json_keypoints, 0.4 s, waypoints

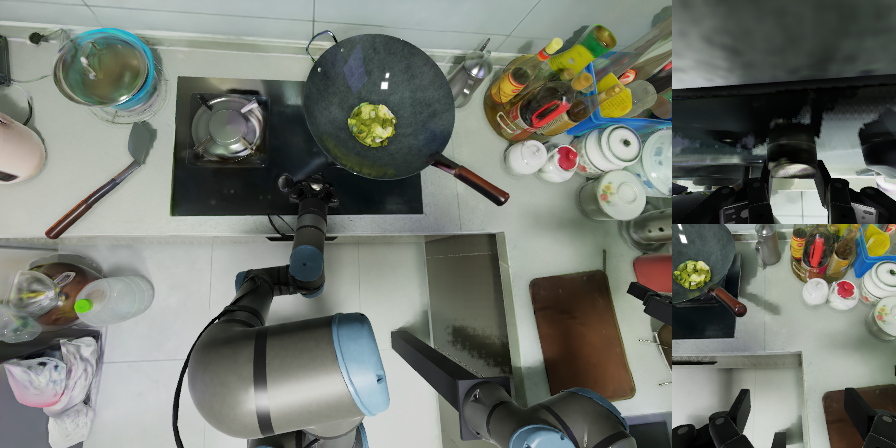R 377 -361 415, 47 0 -88, 0 -100 0, 88. L 668 193 25, 80 -8 -59, 10 99 0, 43. Camera 421 221 848, 14 -10 -98, -2 -99 10
{"right": {"points": [320.2, -360.6, 520.4, 377.0, -306.9, 414.7, 376.9, -414.5, 414.7]}, "left": {"points": [571.1, 202.8, 95.5, 670.8, 224.0, 24.8, 664.4, 161.6, 25.0]}}

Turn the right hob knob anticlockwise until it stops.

{"right": {"points": [320.2, -360.6, 520.5, 377.0, -306.9, 414.8, 376.9, -414.5, 414.7]}, "left": {"points": [578.2, 166.2, 95.5, 660.6, 226.4, 24.9, 680.2, 167.0, 24.9]}}
